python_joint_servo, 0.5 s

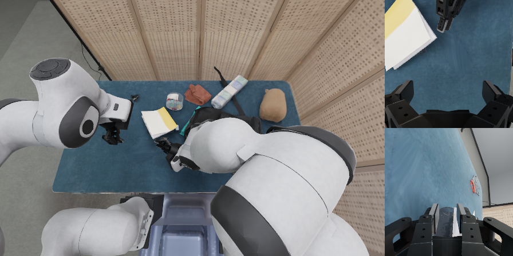R joints 25 16 17 -150 151 127 68, 335 157 95, 36 85 -38, 45 21 87, 24. L joints -1 -41 0 -154 1 113 46, 328 247 310, 0 1 -100, -100 3 0, 85. Camera 132 -37 857, 37 3 -93, 5 -100 -1
right.servo_j([0.428, 0.277, 0.292, -2.626, 2.637, 2.219, 1.180])
right.gripper.move(0.024)
left.servo_j([-0.010, -0.719, -0.005, -2.684, 0.011, 1.965, 0.797])
left.gripper.move(0.085)

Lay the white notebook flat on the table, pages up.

right.servo_j([0.443, 0.338, 0.287, -2.561, 2.669, 2.212, 1.158])
